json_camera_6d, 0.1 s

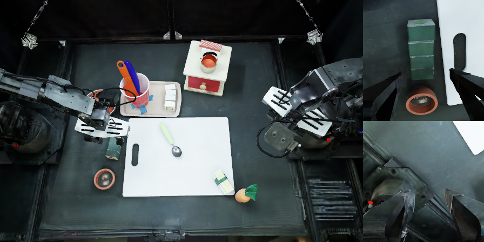R 263 11 658, 2 39 92, -78 -58 26, 42. L -226 68 806, 4 42 91, 99 10 -8, 59. Camera 843, 0 -40 -91
{"right": {"position": [0.263, 0.011, 0.658], "rotation": [-0.630, 0.718, -0.294, -0.776, -0.576, 0.258], "gripper": 0.042}, "left": {"position": [-0.226, 0.068, 0.806], "rotation": [0.123, -0.904, 0.410, 0.992, 0.096, -0.085], "gripper": 0.059}}

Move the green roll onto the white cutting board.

{"right": {"position": [0.263, 0.011, 0.658], "rotation": [-0.631, 0.718, -0.296, -0.776, -0.576, 0.257], "gripper": 0.042}, "left": {"position": [-0.231, 0.073, 0.821], "rotation": [0.132, -0.904, 0.406, 0.991, 0.117, -0.062], "gripper": 0.060}}
